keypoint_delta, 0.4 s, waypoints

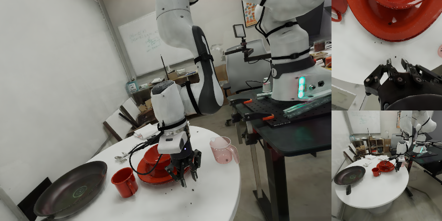R -46 409 447, -4 100 -2, 89 4 45, 40. Camera 455, -10 30 95, 95 31 0

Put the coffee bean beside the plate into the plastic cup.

R497519500506502501512497509
